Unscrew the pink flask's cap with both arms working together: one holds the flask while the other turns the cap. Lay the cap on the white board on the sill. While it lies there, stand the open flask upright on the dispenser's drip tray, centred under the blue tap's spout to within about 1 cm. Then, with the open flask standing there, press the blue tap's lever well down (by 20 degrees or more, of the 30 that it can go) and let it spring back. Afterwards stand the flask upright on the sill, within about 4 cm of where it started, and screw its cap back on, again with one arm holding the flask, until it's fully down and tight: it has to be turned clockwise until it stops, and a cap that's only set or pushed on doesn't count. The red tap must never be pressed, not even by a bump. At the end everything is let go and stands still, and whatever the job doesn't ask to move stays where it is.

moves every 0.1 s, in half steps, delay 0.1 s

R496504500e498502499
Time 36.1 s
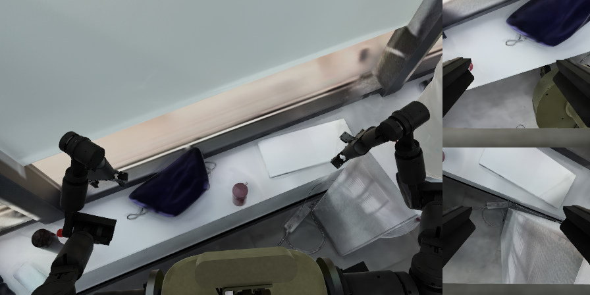C565 R600775372499596528572482567079e639743321 L400788347499600501600501504078e389754303

R487520501497506501500e490508498
R471540503497514503500e479518498
R455558506497520503500e470526495
R444574506494524504500e462532493
R435588502495526502500e455538489
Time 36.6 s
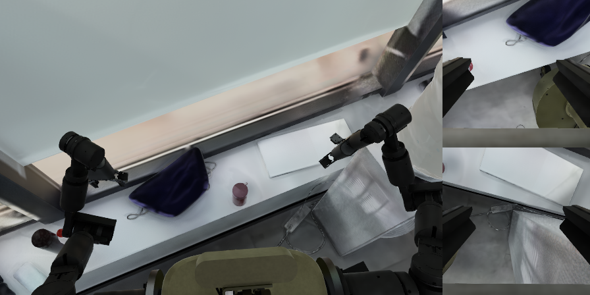C565 R593784374500597526581485557079e634747320 L400788347499600501600501504078e389754303

R424598496497528501500e448542486
R418604491502530501500e443544480
R413608485504528500500e439544476
R407608478506526500500e436542472
R401602474510524502500e433538469
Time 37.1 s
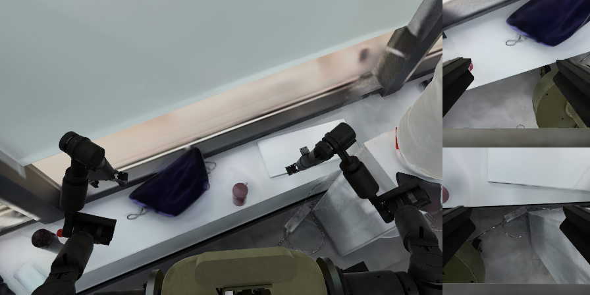C565 R571812373505596527594486531079e619758315 L400788347499600501600501504078e389754303

R396594470514520501500e433536467
R393582466516514504500e434530465
R392568464519510507500e439528463
R392554464520508510500e443522465
R394540464519504512500e447518466
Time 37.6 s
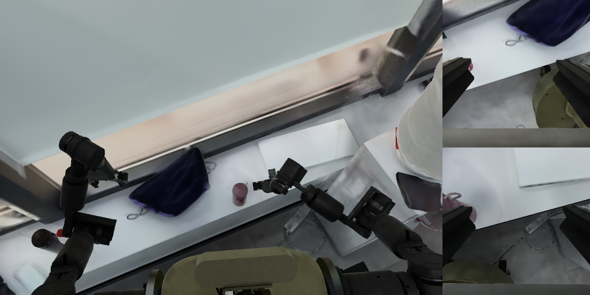C565 R543834365506591540599488511079e602766306 L400788347499600501600501504078e389754303

R400528465519502512500e452514468
R410518467516500513500e461510474
R423510472513498511500e470506477
R444504478510498508500e478504485
R469502486504498506500e490502492
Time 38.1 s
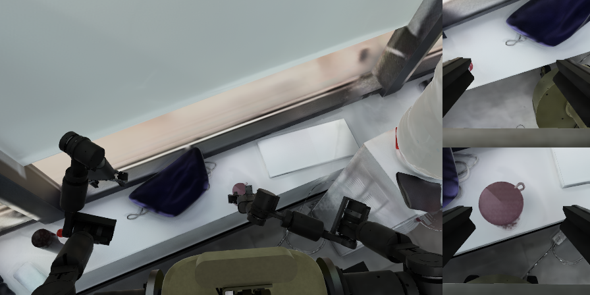C565 R519839357497584553600499508079e591769298 L400788347499600501600501504078e389754303

R490502494e499502497
hold
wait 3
R497508507
R494516515
R495520519
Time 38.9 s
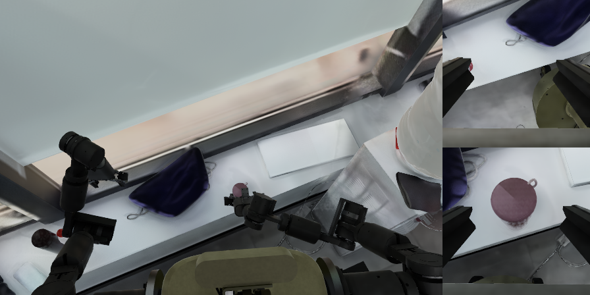C565 R516841356495584554600500509079e589770297 L400788347499600501600501504078e389754303

R492512514
R496514511
R499520514
R499520514
R499520514
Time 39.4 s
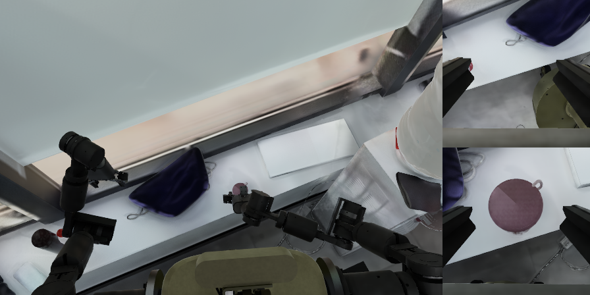C565 R515846360495584554600500509079e588769298 L400788347499600501600501504078e389754303

R499522514
R498516510
R498516510
R499520514
R499520514
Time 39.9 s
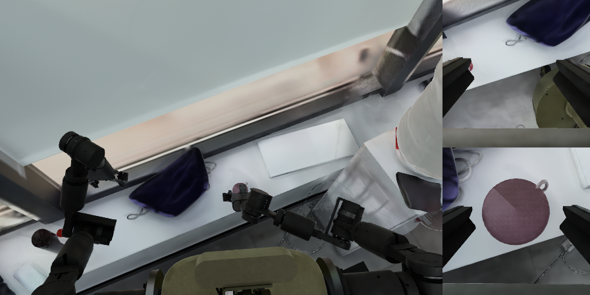C565 R514852364495584554600500509079e586768298 L400788347499600501600501504078e389754303

R497518512
R499512508
R500508506
R499504504500500500475
R499500502501500498475
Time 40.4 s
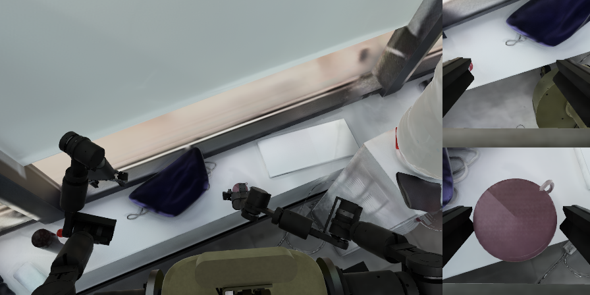C565 R514855366495584554600500509076e584768298 L400788347499600501600501504078e389754303

R500500500501500498483
R500500500500500500489
R500500500500500500489
R500500500500500500489
R500474500
R500450500
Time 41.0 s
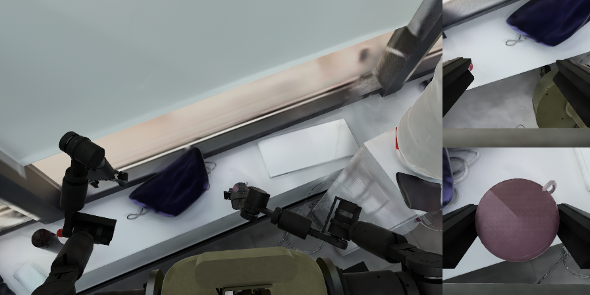C565 R514855366496584554600500508066e583767298 L400788347499600501600501504078e389754303

R488432504
R476418508
R470414510502498501490
R470414510
R471414508
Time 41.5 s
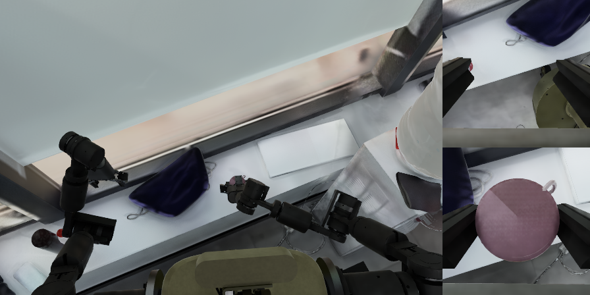C565 R510835367496584554600499509066e582763303 L400788347499600501600501504078e389754303

R471412508e477462532
R471414508500498500490e476458534
R471414508
R483450504
R495486502
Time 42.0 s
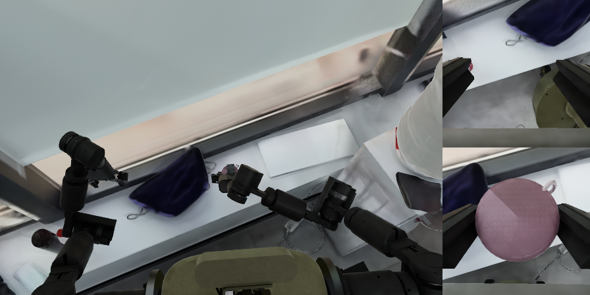C565 R502813369495584554600500510066e575755309 L400788347499600501600501504078e389754303

hold
hold
hold
hold
hold
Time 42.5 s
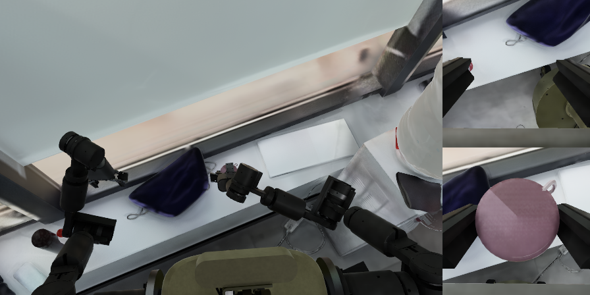C565 R502812369495584554600500510066e574754310 L400788347499600501600501504078e389754303

hold
Le500500500
L500502504501496496500e503502499
L503504510501492492500e505502498
L504506512500488489500e507504498
L504508517501484486500e510504497
L505510519503480482500e512506496
L505512521502476479500e514508497
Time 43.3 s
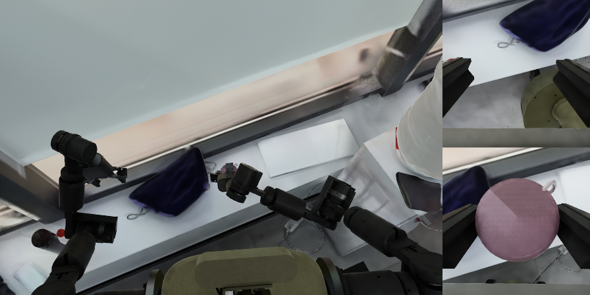C565 R502812369495584554599500510066e574754310 L400789351509600503598491515078e390755303

L508514524501474477500e518506498
L508518524500472474500e520508497
L508524524498470471500e524510494
L508528523499468470500e526512493
L509532521498466467500e529512492
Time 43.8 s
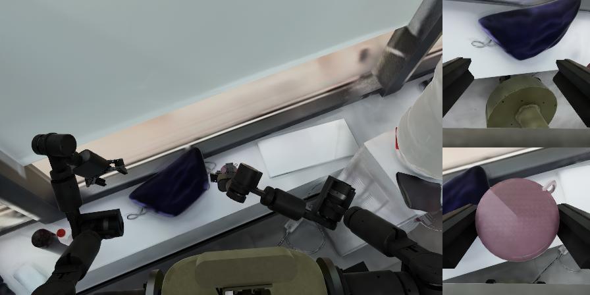C565 R502812369495584554599500510066e574754310 L402794357532594508586468540078e396758301

L512540518496464466500e531512493
L516544515494464465500e533512492
L523548513493464463500e535508492
L529554509491464462500e540508492
L537558504491464462500e542508493
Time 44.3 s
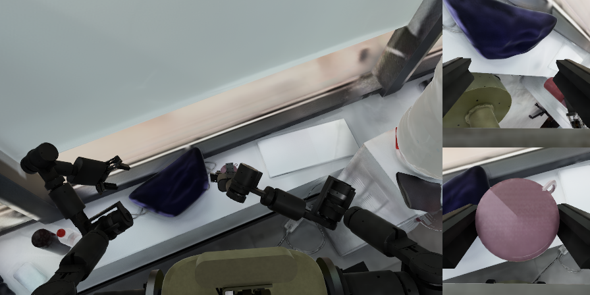C565 R502812369495584554599500510066e574754310 L407806361557580519552447567078e405761299

L547560501490464460500e544508492
L556560499488466459500e543504494
L567560494488468461500e545502494
L575556491486470460500e546502492
L586552489486470460500e545500494
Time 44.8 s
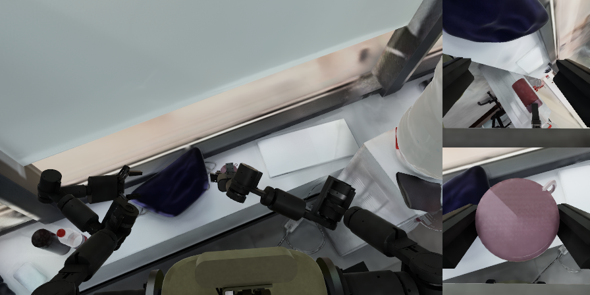C565 R502812369495584554599500510066e574754310 L421823361574558534506444583078e417762297

L594546490485472462500e548498493
L603540489485474462500e545496494
L605532490485476462500e543494495
L609522491484478464500e540492496
L608514493485478466500e542490497
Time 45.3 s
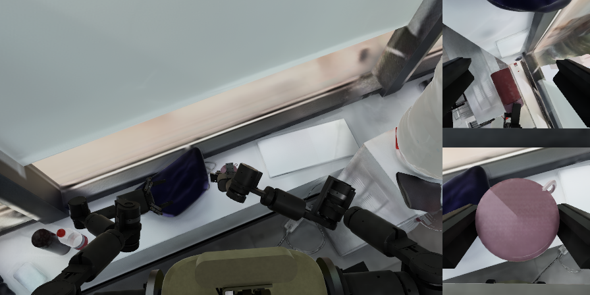C565 R502812369495584554599500510066e574754310 L448834358581534547466462586078e428761296

L607506497487480467500e538490498
L604498498489484468500e534492496
L594494501489484472500e531490497
L587488504491486475500e530488499
L578484503492488477500e526490500
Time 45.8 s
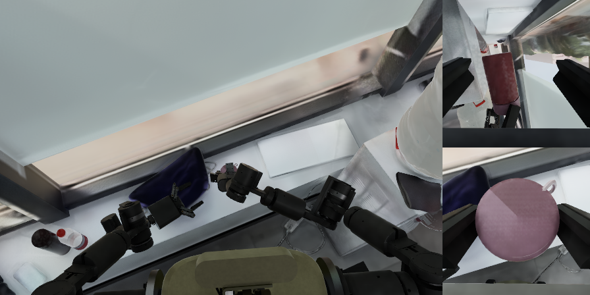C565 R502812369495584554599500510066e574754310 L475834358580517558444485581078e438758295

L567484505492490482500e522490500
L556486505493492484500e518492498
L543488504494494487500e512496498
L529490503497496490500e509496499
L516494502e504498500
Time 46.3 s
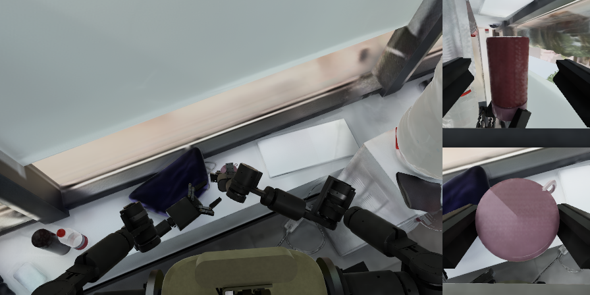C565 R502812369495584554599500510066e574754310 L491830359577508563436499577078e443756295

L506498500e502498501
hold
hold
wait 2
L509502506498498499500e500500500
L528508522e495500502
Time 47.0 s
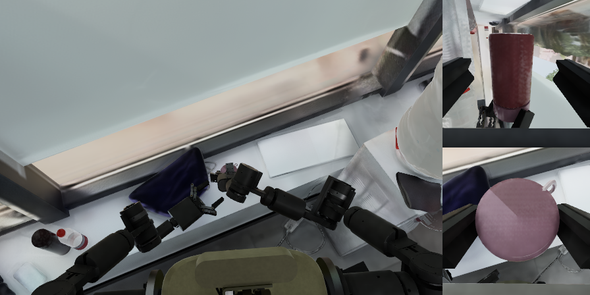C565 R502812369495584554599500510066e574754310 L493830359576507564436500577078e443756295

L550510537e490504503
L562504544e488504502
L555500541e488504504
L537498527e492502503
L513500510e496502500
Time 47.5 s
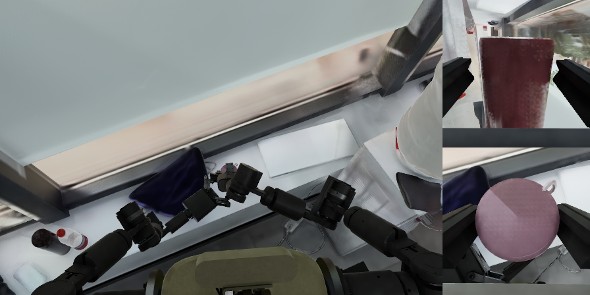C565 R502812369495584554599500510066e574754310 L506831369576507564436501576078e442756296

hold
hold
hold
hold
L499500502500500500477
L500500500500500500477
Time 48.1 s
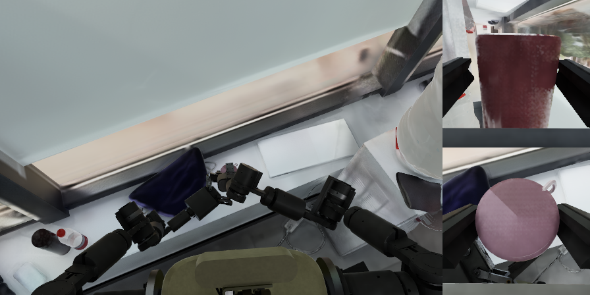C565 R502812369495584554599500510066e574754310 L507831369576507564436501576075e441756296

L500500500500500500484
L500500500500500500489
L500500500500500500489
L500500500500500500489
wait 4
R498500499499484502490
R498500499499468502490
R500502500501464498490
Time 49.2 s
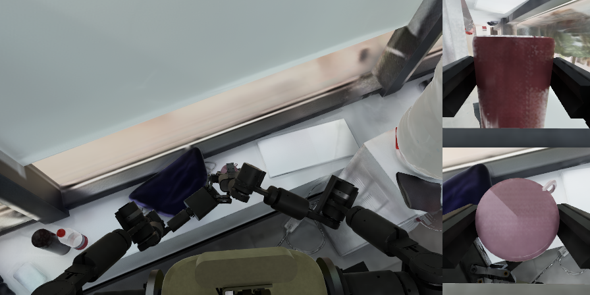C565 R502812369490584553598500518066e578755311 L507831370576507565435500576066e441756296

R500502500501464498490
R497500501500464500490
R497500501500464500490
R500500500500464500490
R501500498500466500490
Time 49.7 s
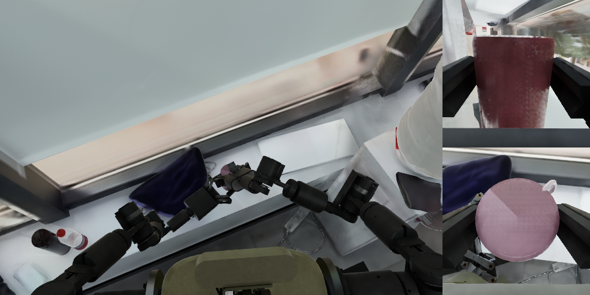C565 R501812369473584547586499551066e592755316 L507831370576508565435500576066e441756296

R500502500500466500490
R500500500500464500490
R499500497500466500490
R499500497500466500490
R500500500497466501490
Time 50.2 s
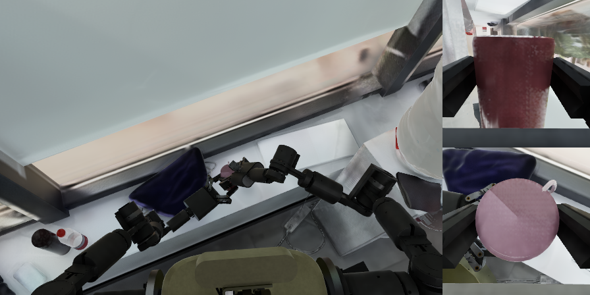C565 R500813368458584535563499577066e603752320 L506831369576508565435500576066e441756296

R498498499497466501490
R499498497500466500490
R501500498500466500490
R499500497499466502490
R499498497499466502490
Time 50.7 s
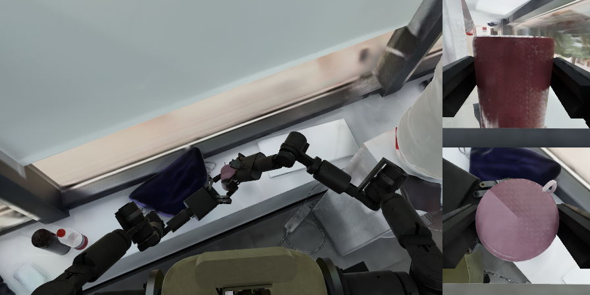C565 R500812367449584519533499594066e608748323 L506832369576508564435500576066e441756296

R499498497498466499490
R497498497498466499490
R498498495499466502490
R500498496499466502490
R499498497498466499490
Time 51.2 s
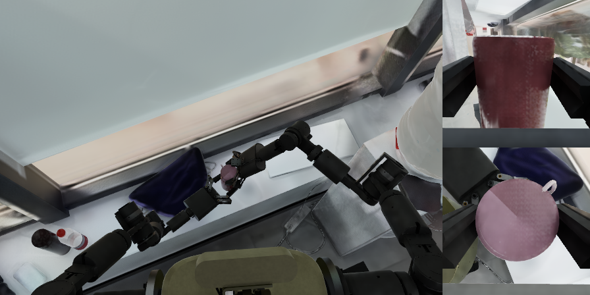C565 R500813366446584500499499600066e604744326 L507832369576508564435499576066e441756296

R497498497498466499490
R497492497500480500490
R498486499
R500476500
R500466500
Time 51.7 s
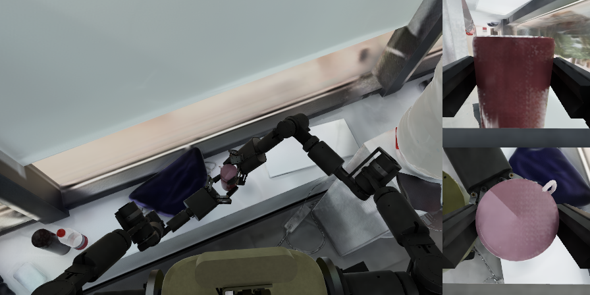C565 R500811366447584490481500598066e598739329 L506832369576508564435500576066e441756296

R500460500
R500458500
R515450527500512500490
R533446558500526500490
R540446567500528500490
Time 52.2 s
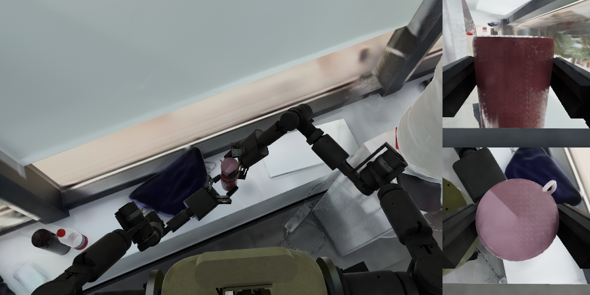C565 R501799370446584493488500599066e601735331 L506832369576508564435501576066e441756296

R540446567500528500490
R521468539502516501490
R505492509
hold
hold
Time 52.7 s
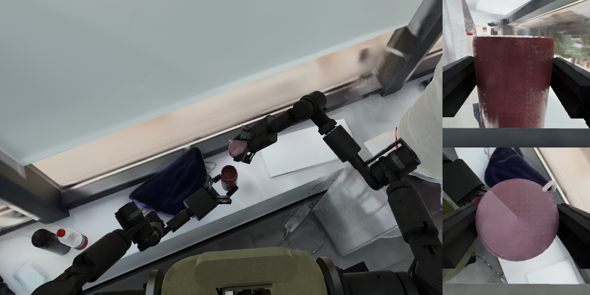C565 R508790381445584503504499600066e606732333 L506832369576508564435501576066e441756296

hold
R498504506499502502490e499506497
R491514529502512507490e493520491
R486530557502526512490e488542482
R493550579501538513490e481558473
R506574593500546515490e479570461
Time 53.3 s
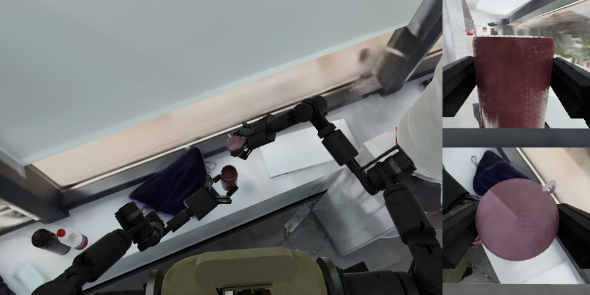C565 R506794390441580511518499598066e604738330 L506832369576508564435501576066e441756296

R532600599499554514490e478578453
R563626591496560509490e478582442
R595650576496562505490e478580435
R623674547494562500490e481578428
R641684513491558494490e482570426
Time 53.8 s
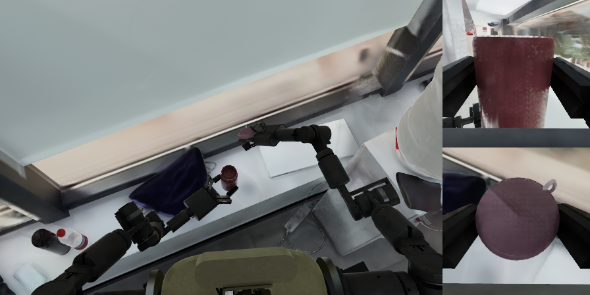C565 R522826414449575541567504575066e598758316 L506832369576508564435501576066e441756296

R647682481491552490490e484560427
R641668454490544487490e486550432
R620640442490532487490e490538444
R591606444494522489490e494528457
R555560464496514494490e498516471
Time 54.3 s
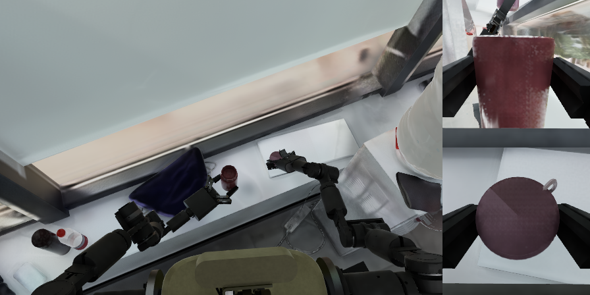C565 R558870406476583551591501541066e595772299 L506832369576508564435501576066e441756296

R519520486e499506491
hold
hold
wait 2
R500502500
R500504500
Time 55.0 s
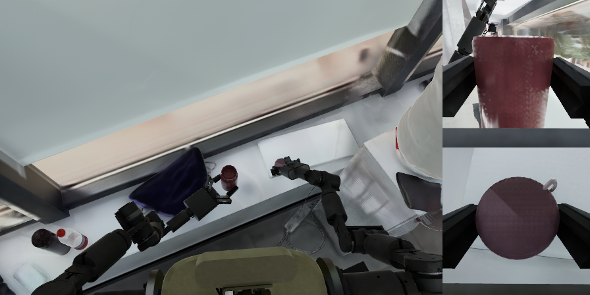C565 R563875403480584550593500537066e594774296 L506832369576508564435501576066e441756296

R500504500
R500506500
R500506500
R500504500
R500504500
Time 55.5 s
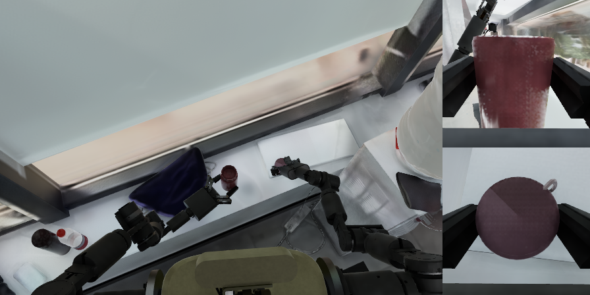C565 R563876403480584550593500537066e594773297 L506832369576508564435501576066e441756296

R500506500
R498506499
R500500500
R500500500
hold
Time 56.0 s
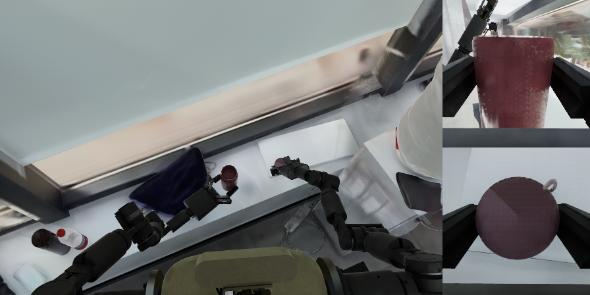C565 R563877403480584551593500537066e594773297 L506832369576508564435501576066e441756296

hold
R500500500500500500514
R500500500500500500513
R500502500500500500511
R500500500500500500505
hold
